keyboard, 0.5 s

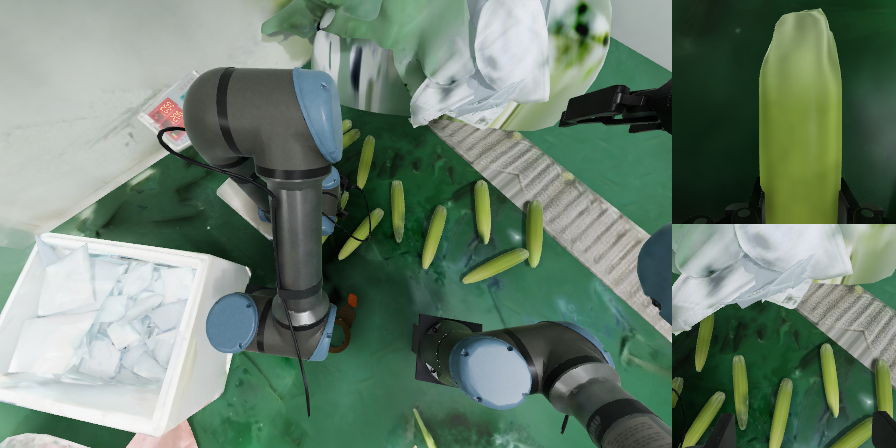R 348 331 247, 6 88 48, 99 2 -15, 88. L -84 951 339, 0 100 -1, 88 0 -47, 45. Camera 1003, -7 95 30, 100 8 0

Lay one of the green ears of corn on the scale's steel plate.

L> r29 x23
